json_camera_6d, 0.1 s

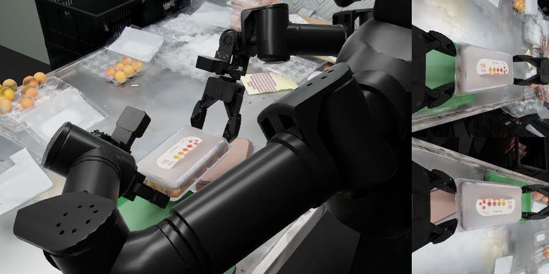R 8 14 1173, -28 94 22, -81 -35 47, 69. L -119 128 1018, 33 34 88, 83 33 -44, 71. Camera 878, 0 -80 -61
{"right": {"position": [0.008, 0.014, 1.173], "rotation": [-0.515, 0.050, -0.856, -0.812, -0.349, 0.468], "gripper": 0.069}, "left": {"position": [-0.119, 0.128, 1.018], "rotation": [0.441, -0.881, 0.171, 0.834, 0.333, -0.440], "gripper": 0.071}}

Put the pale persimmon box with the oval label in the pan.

{"right": {"position": [-0.023, 0.051, 1.115], "rotation": [-0.506, 0.029, -0.862, -0.812, -0.355, 0.464], "gripper": 0.069}, "left": {"position": [-0.147, 0.153, 0.978], "rotation": [0.462, -0.875, 0.141, 0.810, 0.352, -0.468], "gripper": 0.070}}
